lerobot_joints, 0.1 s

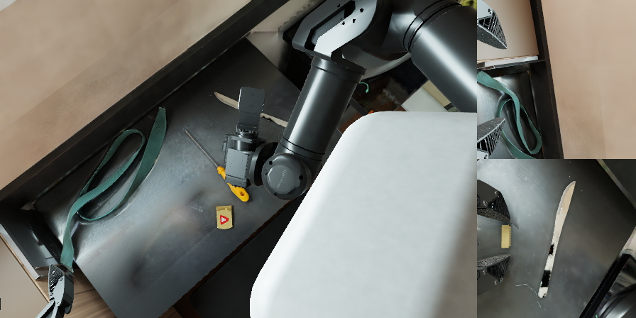R joints 105 -162 -50 -114 -150 -76 -69, 348 -133 11, 27 -33 -91, -77 -64 0, 48. L joints 19 10 29 -154 -14 75 -55, 373 350 223, 78 -18 -60, -23 -97 0, 92. Camera 166 58 877, 18 -16 -97, -66 -75 0
{"right_j1.pos": 105.5, "right_j2.pos": -161.5, "right_j3.pos": -49.9, "right_j4.pos": -114.2, "right_j5.pos": -149.9, "right_j6.pos": -76.3, "right_j7.pos": -69.4, "right_grip.pos": 52, "left_j1.pos": 19.4, "left_j2.pos": 9.9, "left_j3.pos": 29.2, "left_j4.pos": -153.7, "left_j5.pos": -14.5, "left_j6.pos": 74.9, "left_j7.pos": -54.7, "left_grip.pos": 100}

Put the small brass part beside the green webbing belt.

{"right_j1.pos": 105.5, "right_j2.pos": -161.8, "right_j3.pos": -50.2, "right_j4.pos": -113.8, "right_j5.pos": -150.0, "right_j6.pos": -76.0, "right_j7.pos": -69.6, "right_grip.pos": 24, "left_j1.pos": 19.4, "left_j2.pos": 9.9, "left_j3.pos": 29.2, "left_j4.pos": -153.7, "left_j5.pos": -14.5, "left_j6.pos": 74.9, "left_j7.pos": -54.7, "left_grip.pos": 100}
